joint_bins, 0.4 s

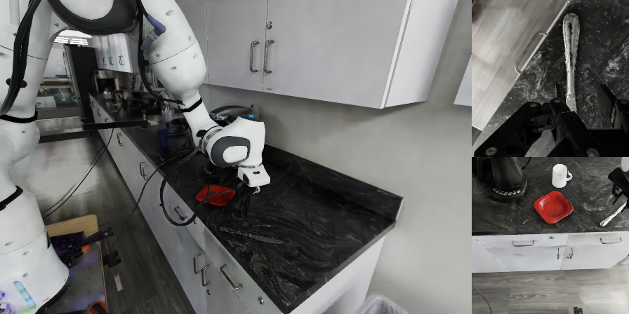R joints -19 27 13 -126 -5 152 50, 550 -37 73, -1 6 -100, 79 61 3, 40. Camera 178 -562 545, 51 78 -37, 84 -54 2

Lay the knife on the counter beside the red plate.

132 126 123 124 120 131 131 116
